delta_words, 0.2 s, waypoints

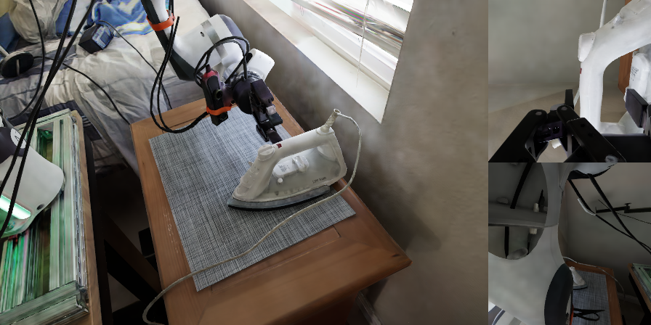R 10 423 453, 37 3 -93, -1 100 3, 56. Camera 538, -10 74 66, 99 13 0

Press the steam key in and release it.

R left 3 near 2 tipleft 1 close 1
